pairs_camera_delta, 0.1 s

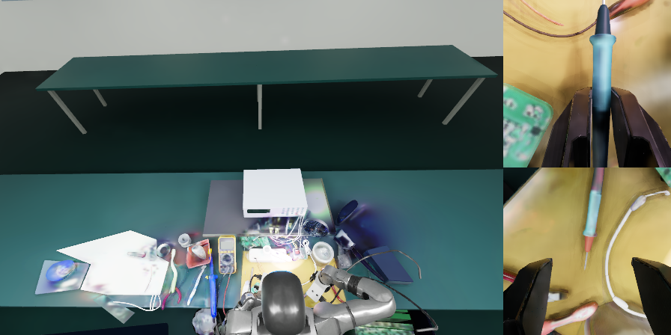R 289 525 953, -8 68 73, -74 -53 41, 50. L 84 571 1010, 33 20 92, 92 16 -36, 11. Camera 1180, -3 -64 -76

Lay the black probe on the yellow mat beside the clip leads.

R: position x=+0 y=+0 z=+0 rotation rx=+0.1 ry=+0.0 rz=-0.1 grip=+1 | L: position x=+9 y=+4 z=+6 rotation rx=+0.7 ry=+1.0 rz=-1.0 grip=-11
